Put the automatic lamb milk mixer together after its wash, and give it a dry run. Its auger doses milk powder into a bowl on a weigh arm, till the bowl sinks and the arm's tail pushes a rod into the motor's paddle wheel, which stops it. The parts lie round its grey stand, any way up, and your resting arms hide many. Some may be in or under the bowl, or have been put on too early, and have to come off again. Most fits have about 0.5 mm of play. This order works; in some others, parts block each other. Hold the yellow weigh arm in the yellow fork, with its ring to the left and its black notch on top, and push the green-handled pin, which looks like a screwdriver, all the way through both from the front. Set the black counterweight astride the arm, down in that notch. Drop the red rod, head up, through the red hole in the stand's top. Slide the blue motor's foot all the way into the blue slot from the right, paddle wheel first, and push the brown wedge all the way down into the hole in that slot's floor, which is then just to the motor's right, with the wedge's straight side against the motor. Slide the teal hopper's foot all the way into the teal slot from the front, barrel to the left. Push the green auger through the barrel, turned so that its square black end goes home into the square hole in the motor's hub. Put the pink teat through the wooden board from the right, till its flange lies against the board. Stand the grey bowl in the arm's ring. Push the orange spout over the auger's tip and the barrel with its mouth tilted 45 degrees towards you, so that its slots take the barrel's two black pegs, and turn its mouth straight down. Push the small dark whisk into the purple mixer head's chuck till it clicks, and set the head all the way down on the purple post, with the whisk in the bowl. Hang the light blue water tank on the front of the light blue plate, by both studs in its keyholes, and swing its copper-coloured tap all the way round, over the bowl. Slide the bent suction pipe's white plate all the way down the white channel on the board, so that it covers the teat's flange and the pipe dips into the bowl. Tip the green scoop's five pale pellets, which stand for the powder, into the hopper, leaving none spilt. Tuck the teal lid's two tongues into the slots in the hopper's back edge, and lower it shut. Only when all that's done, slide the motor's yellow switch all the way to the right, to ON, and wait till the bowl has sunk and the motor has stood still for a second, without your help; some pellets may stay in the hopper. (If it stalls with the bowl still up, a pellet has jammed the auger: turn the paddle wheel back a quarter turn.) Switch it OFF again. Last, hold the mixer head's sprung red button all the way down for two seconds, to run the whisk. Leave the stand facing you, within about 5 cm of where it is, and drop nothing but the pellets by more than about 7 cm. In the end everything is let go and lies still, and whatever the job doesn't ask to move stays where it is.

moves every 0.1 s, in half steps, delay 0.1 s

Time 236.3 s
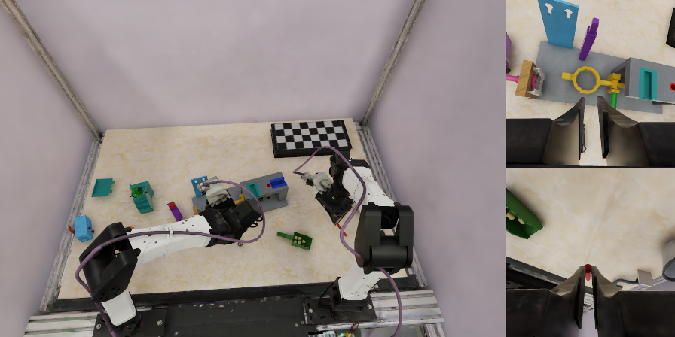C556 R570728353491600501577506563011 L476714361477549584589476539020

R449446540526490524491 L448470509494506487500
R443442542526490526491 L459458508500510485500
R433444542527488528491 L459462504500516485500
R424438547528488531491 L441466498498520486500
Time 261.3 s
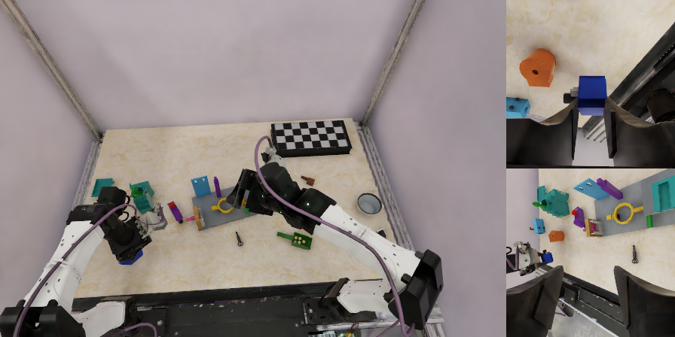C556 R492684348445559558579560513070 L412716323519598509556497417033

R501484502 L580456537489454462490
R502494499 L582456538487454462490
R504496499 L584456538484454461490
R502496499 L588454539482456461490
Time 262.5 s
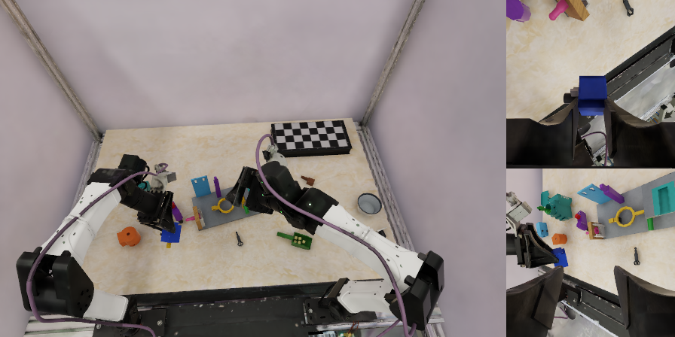C556 R492681348445558560578561513070 L441705338552585505583450474033

L599444552474464460490
L596442551472466460490
L598440550472468460490
L598438549470470461490
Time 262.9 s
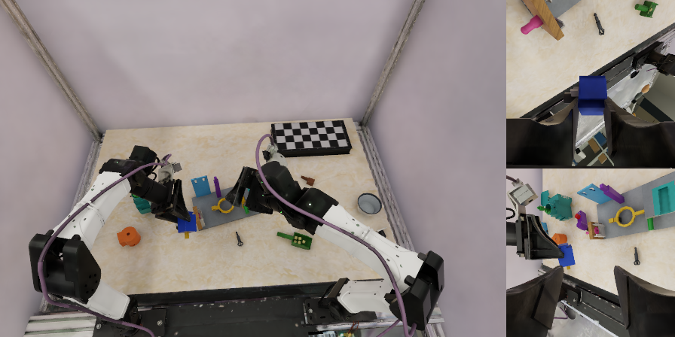C556 R492681348445558560578561513070 L451701344562578502578438499033

L596438549468470461490
L595438547466472462490
L593436546464474463490
L590436543462476463490
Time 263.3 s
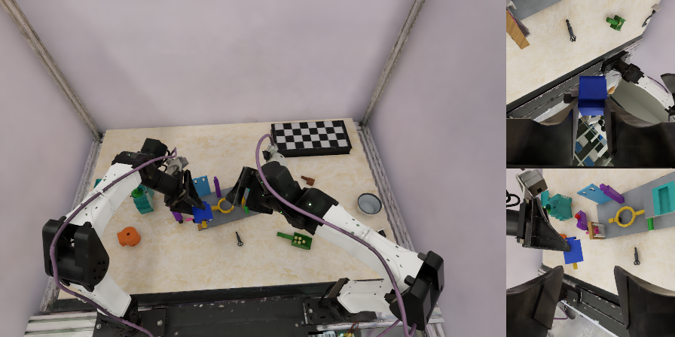C556 R492681348445558560578561513070 L462698350571571500569431523033

L585436540465478465490
L567442530475484470490
L559444524477488471490
L554446522482492474490
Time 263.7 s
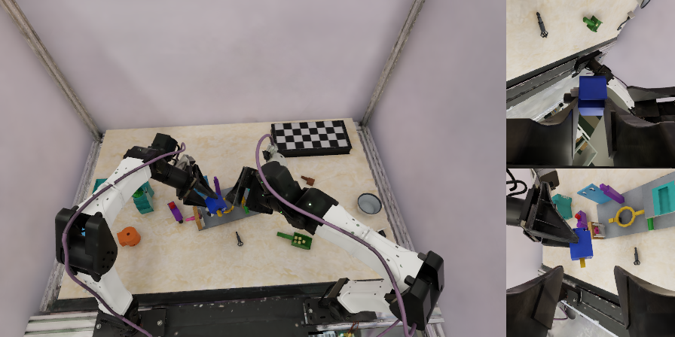C556 R492681348445558560578561513070 L471694355578563497558431544033

L552448522484494473490
L547454518489498478490
L541454513492498479490
L537454514494500481490
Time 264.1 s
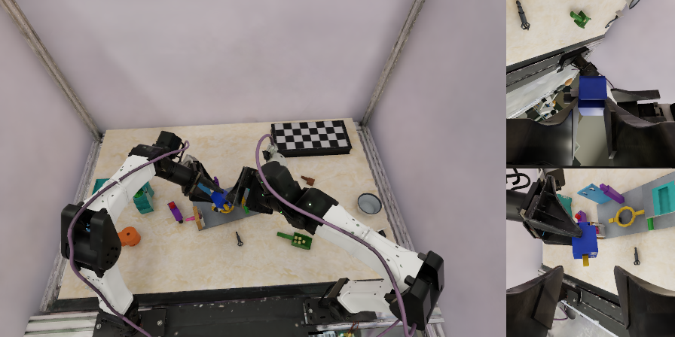C556 R492681348445558560578561513070 L475692357581558495551434555033

L537454512494500479490
L539456513494500479490
L539458512492502479490
L536460508494502481490
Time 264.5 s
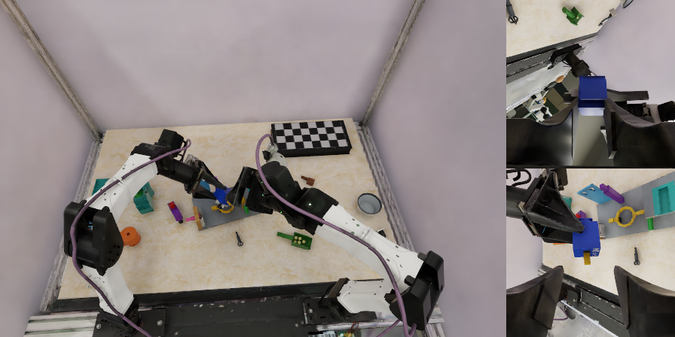C556 R492681348445558560578561513070 L477691358583556494547436561033

L531460507499504484490
L526464503504504484490
L523464501506506486490
L521466502506506486490
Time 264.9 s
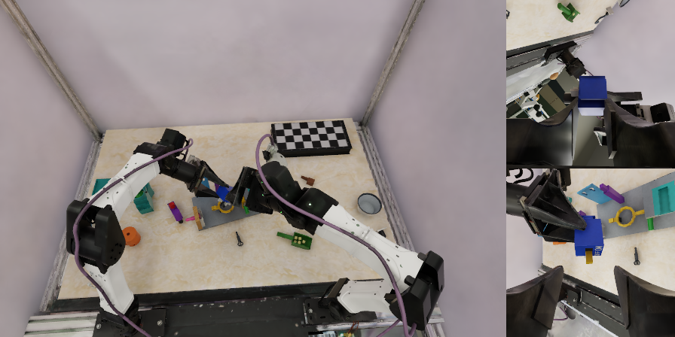C556 R492681348445558560578561513070 L479690359584554494545438564033

L521466500506508486490
L519470501507506488490
L513480500506504492490
L504492501
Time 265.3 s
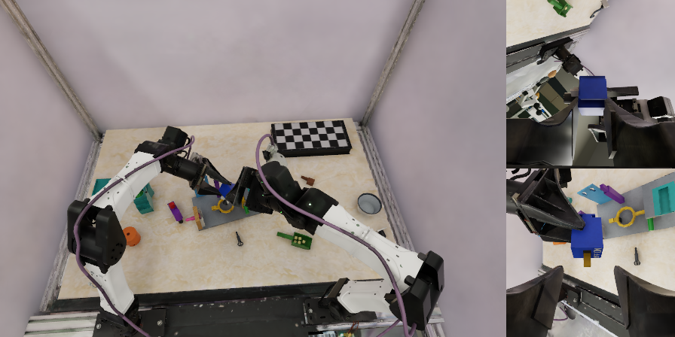C556 R492681348445558560578561513070 L481686359586550493543434562033

hold
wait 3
R495508510
R487514518
R482518524
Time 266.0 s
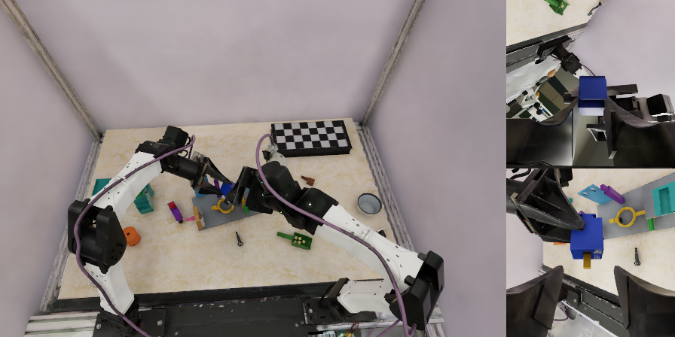C556 R492681348445557561578561514070 L482686359587549493542433561033

R481524527
R483524526
R483518522
R488512516
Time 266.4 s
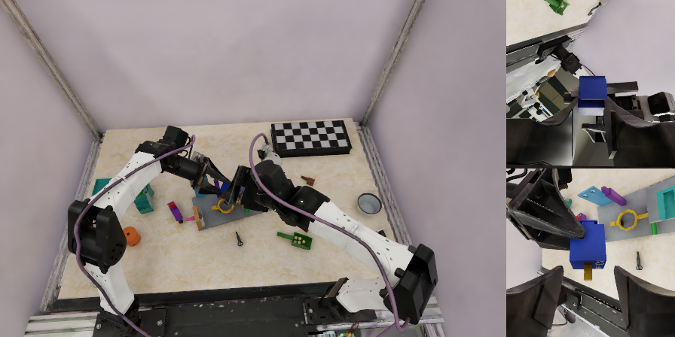C556 R489684351445558560578561514070 L482686359587549493542433561033

R490512515
R492514515
R492516517
R492518517
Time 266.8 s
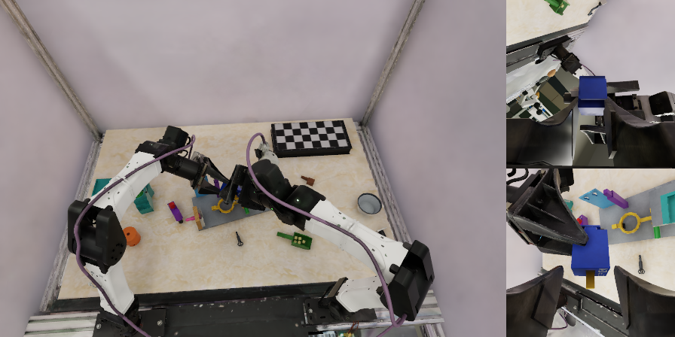C556 R487685352444557561578561514070 L482686359587549493542433561033

R492516517
R496514514
R497512511
R500508508
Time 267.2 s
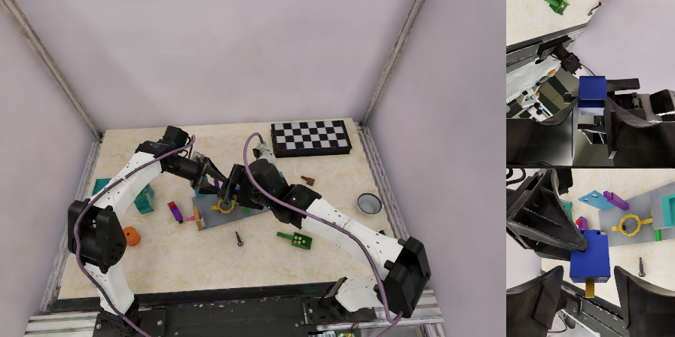C556 R486686354445557561578561514070 L482686359587549493542433561033

R500508508
R502508508
R502508508
R502508506
R501506502
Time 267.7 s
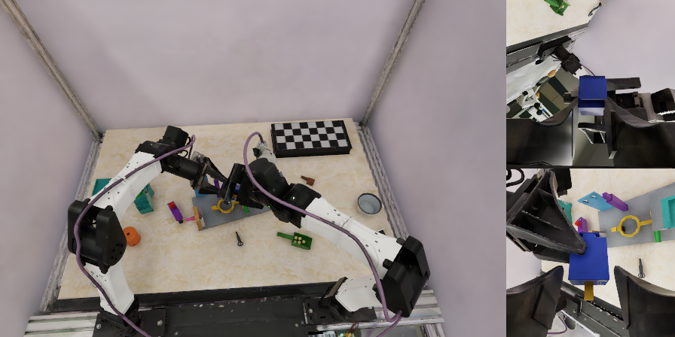C556 R486687354445557561578561514070 L482686360587549493543433561033

hold
hold
hold
R500500500502502501460
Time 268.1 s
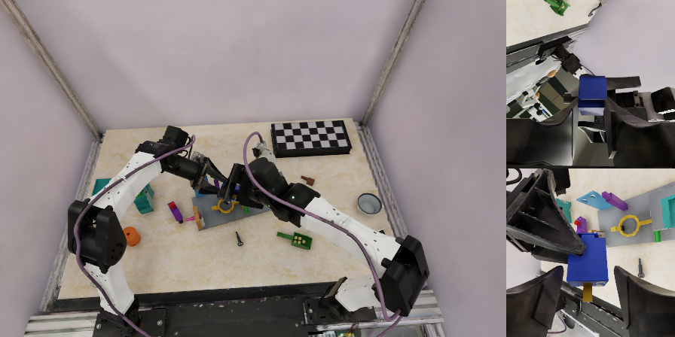C556 R486687354445558560578561514070 L482686360587549493543433561033

R501500502502502499460
R500500500500502500460
R499500498501500502460
R499500498501500502460
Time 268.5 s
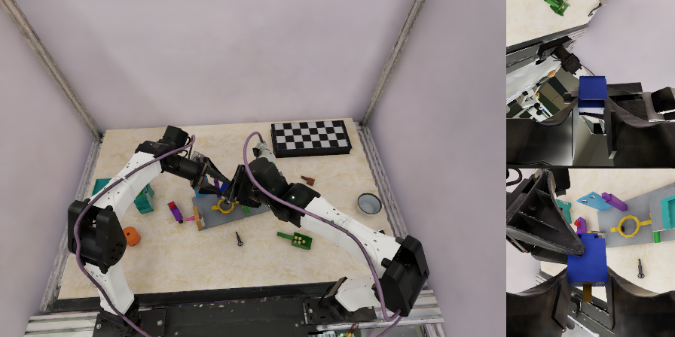C556 R486687355445558560578561514042 L482686360587549493543433561033

R499500498501500502460
hold
hold
hold
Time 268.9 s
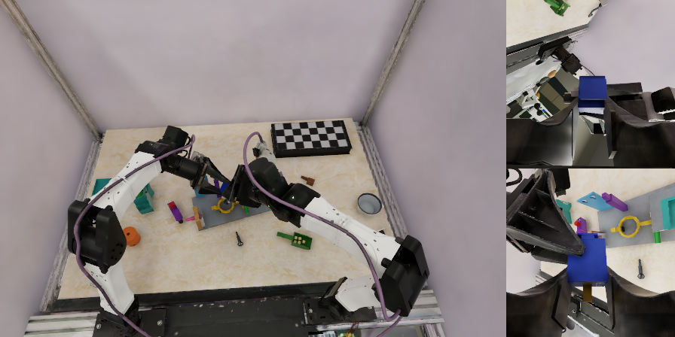C556 R486687355445557561578561514042 L482686360587549493543433561033

hold
hold
hold
L498500501500500500526
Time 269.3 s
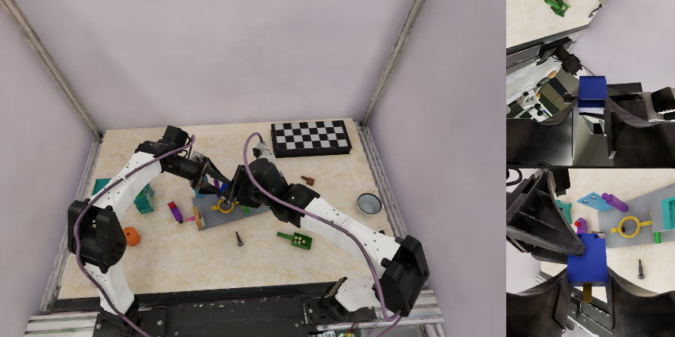C556 R486687355445557561578561514042 L482686360587550493543433561033

L497500503500500500526
L497500503500500500524
R502496499
R502496499 L495504504
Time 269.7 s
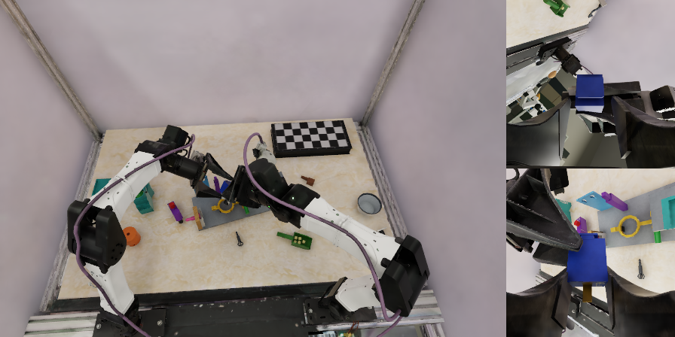C556 R486688355445557560578561514042 L482685360587549494543433560058

R500496500 L488506508
L481506514
L476510517
L479518514
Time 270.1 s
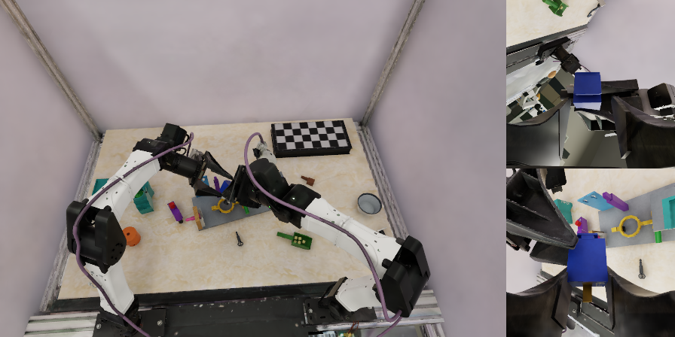C556 R486687355444557560578561514042 L481684361587550494543432560058

L481522512
L484522509
L483518513
L481516514
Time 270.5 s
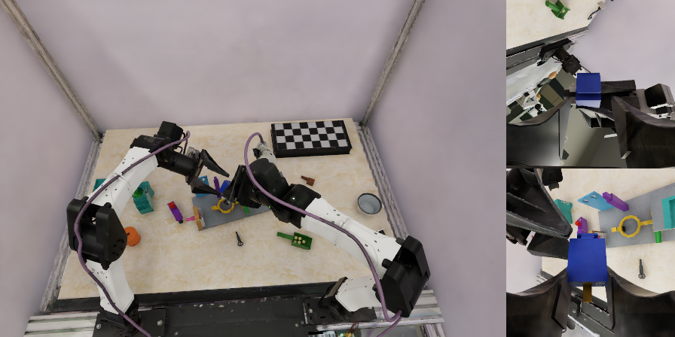C556 R486687355444557560578561514042 L478684363586550494543433561058

L481516514
L482516511
L488516508
L493516504
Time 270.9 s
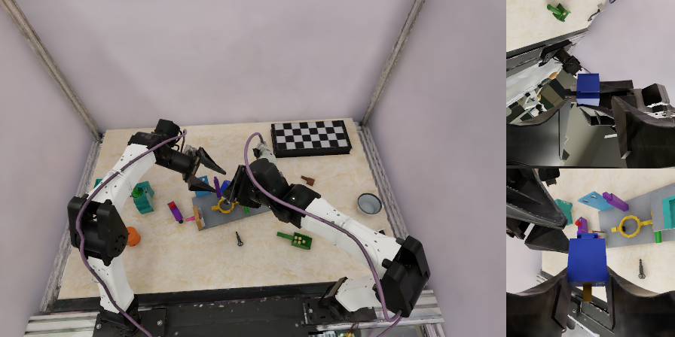C556 R486687355444557560578561514042 L476684365586550495543433560058

L494516502
L497516503
L497516503
L497516505
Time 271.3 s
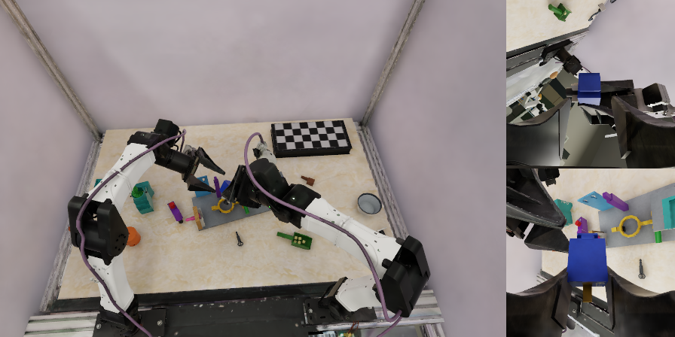C556 R486687355444557560578561514042 L475685364586550494543433560058

L497514503
L499508502
hold
hold
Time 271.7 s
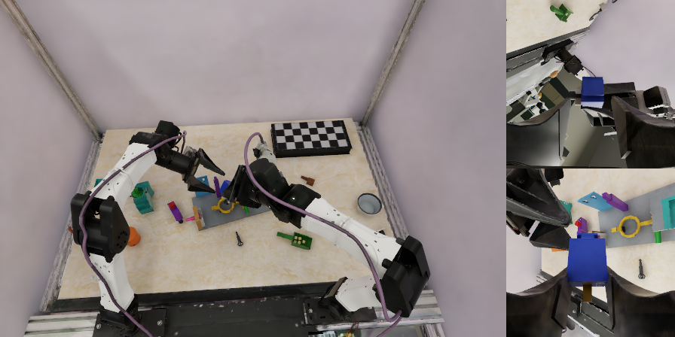C556 R486687355444557561578561514042 L475687365587550493543433561058

hold
R523502516487510500490 L482500495513494509500
R547506532473518500490 L464504492526488517500
R567510545465526500490 L449506488538486524500
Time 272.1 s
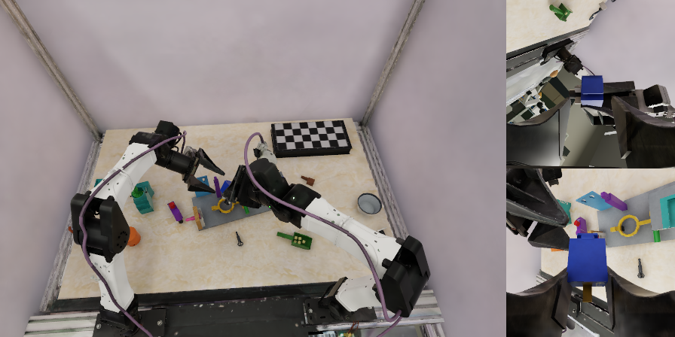C556 R487687355446558561579561511042 L474687365586550493543433561058

R576516546459526502490 L440498488548482528500
R557522523463516501490 L452492500547486524500
R552528514463512501490 L455500503545486526500
R553528516461512503490 L456510505543486527500
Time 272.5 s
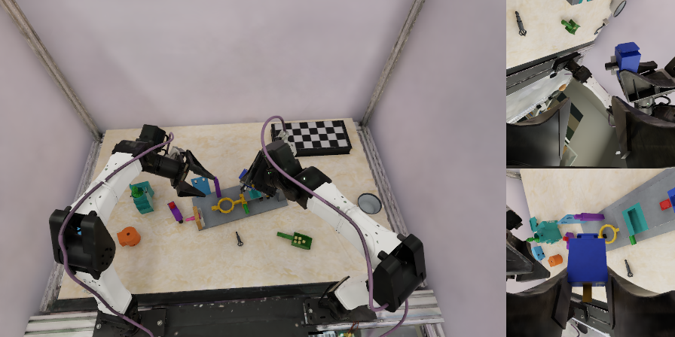C556 R499688365457567560579560489042 L467685362582557507545428553058

R551526516466512504490 L456520505537486527500
R559526524464516504490 L451512504539486528500
R561528522464514504490 L450506508543484527500
R554524520464512506490 L452506508543486527500
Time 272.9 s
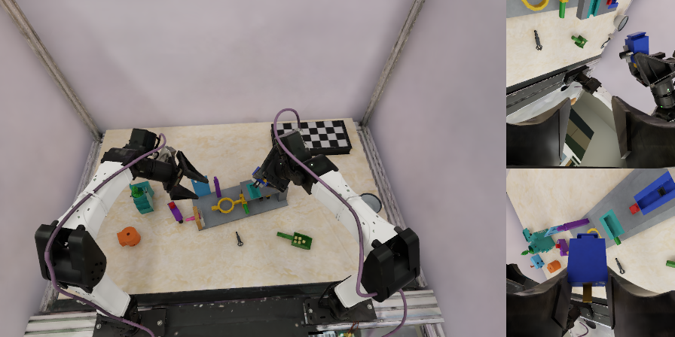C556 R509692370463576554577557471042 L462687360576562518550426545058

R559528522464514506490 L450506506543484527500
R558532520462514505490 L448504509546484528500
R553528516464512506490 L449508511543484527500
R555532517462514507490 L446506509543482527500
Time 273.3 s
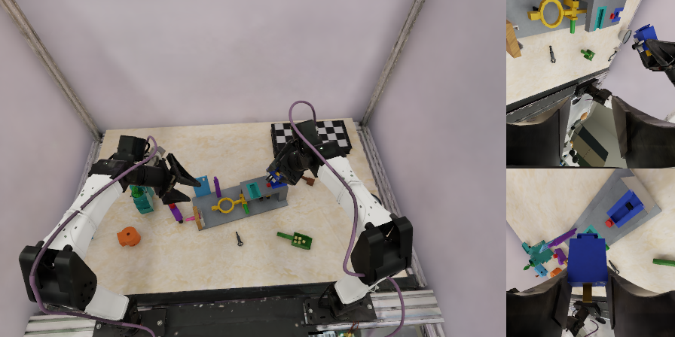C556 R520695377468583546572552455042 L456687358569565531555424535058

R556534515460516507490 L443504512546482528500
R546530509464514506490 L448504515543482525500
R548534513460518507490 L444502514546482528500
R549536511457520509490 L440502516550480529500
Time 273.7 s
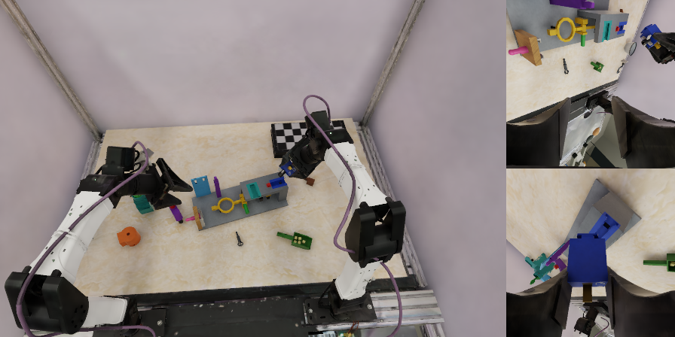C556 R530700383473589537566545440042 L450688356561565545560425527058

R535528504463516509490 L447502518543482527500
R536534502459518508490 L442498517546480528500
R530536495455520509490 L437494520550480529500
R526534497453524510490 L427500515555476532500
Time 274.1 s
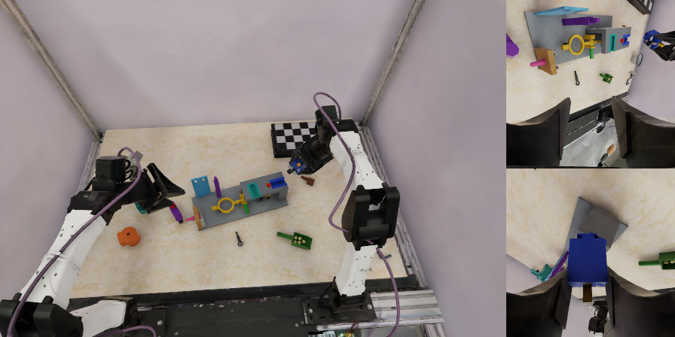C556 R537704389476593527559536427042 L444688355553562558566427518058

R521538494453526510490 L422496512558474535500
R513536482450526508490 L423488516561474536500
R501528475453524510490 L422486519563474536500
R487522470457522509490 L420486519561474536500
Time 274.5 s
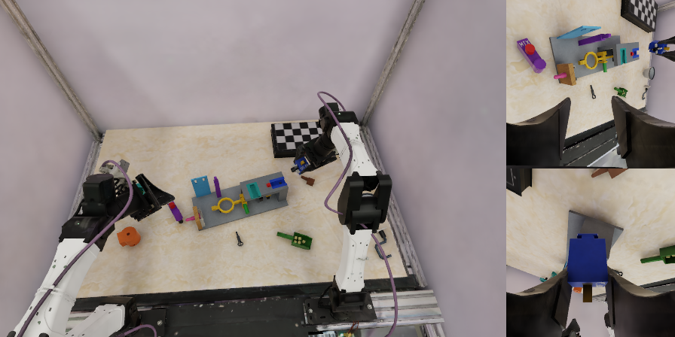C556 R541710393478596514549523416042 L435690352541554574574433508058

R481522464457522509490 L418486518560474534500
R478518461459520508490 L422480517560476534500
R474514462463518509490 L428478517555476532500
R477510463467516508490 L439476518550480527500
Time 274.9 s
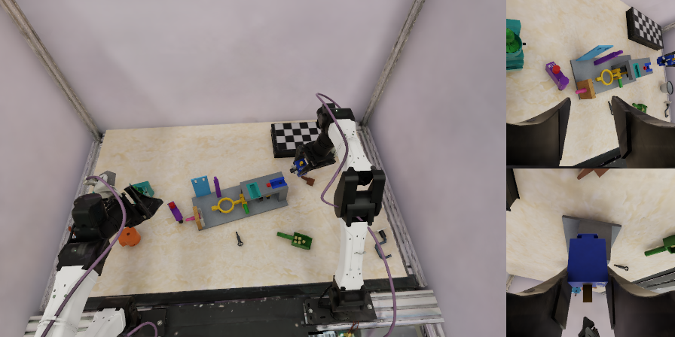C556 R541713393478598504539512409042 L426691350528541587582443500058

R470506461471512508490 L456474519537484520500
R464502463475508507490 L466476520527486513500
R462502461478506509490 L478478519519488509500
R460502464479502508490 L480484516516488506500
